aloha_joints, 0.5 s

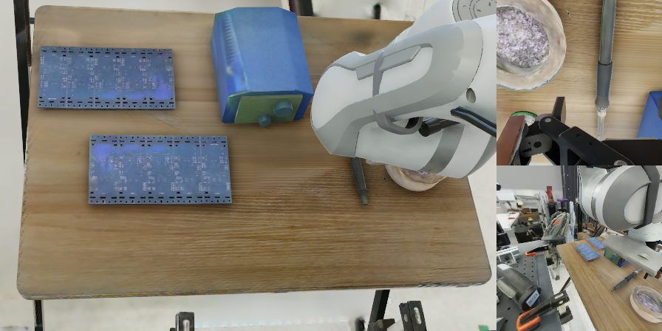R joints -16 44 5 -114 -1 174 -17, 644 -106 66, 26 1 -97, -9 100 -1, 90. Camera 151 217 859, 45 -17 -87, -6 -98 17
[-0.274, 0.772, 0.091, -1.984, -0.023, 3.037, -0.291, 1.00]

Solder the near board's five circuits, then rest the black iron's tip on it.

[-0.293, 0.807, 0.114, -1.931, -0.020, 3.020, -0.306, 1.00]
